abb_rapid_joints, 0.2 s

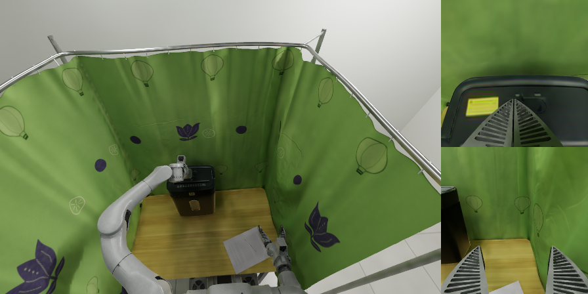R joints -144 5 8 -166 4 -25 6, 352 -269 341, 93 -3 -38, -3 -100 0, 119. L joints -34 51 102 -92 -140 38 54, 703 207 417, 58 -1 -81, -1 -100 1, 0. Camera -51 27 1428, 69 -4 -72, -6 -100 -1
T_ROB_R: MoveAbsJ [-143.7,5.3,8.4,-166.5,4.4,-24.7,6.1], vmax, fine, tool0;
T_ROB_R: g_MoveTo 119.2;
T_ROB_L: MoveAbsJ [-34.2,51.2,102.0,-92.5,-140.3,37.7,54.0], vmax, fine, tool0;
T_ROB_L: g_MoveTo 0.0;

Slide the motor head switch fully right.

T_ROB_L: MoveAbsJ [-35.3,50.2,104.6,-92.0,-140.4,36.6,53.1], vmax, fine, tool0;
